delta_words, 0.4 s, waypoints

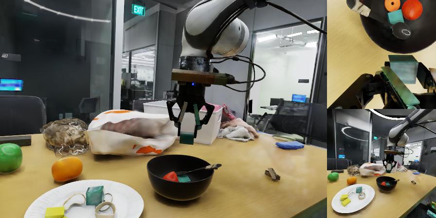R 78 145 599, -3 100 -3, -100 -3 9, 40. Camera 279, 1 13 99, 100 -6 0

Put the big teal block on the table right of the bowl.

R right 86 down 33 away 66 tipaway 1 tipright 2 close 40
